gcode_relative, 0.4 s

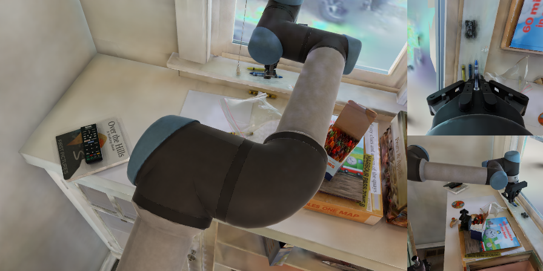R 906 57 111, 17 3 -98, -97 -19 -17, 7. Camera 157 3 770, 56 20 -80, 32 -95 0

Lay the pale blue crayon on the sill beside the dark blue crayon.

G91 G1 X0.1 Y0.0 Z-7.4 A0.0 B0.0 C0.0 S0.0
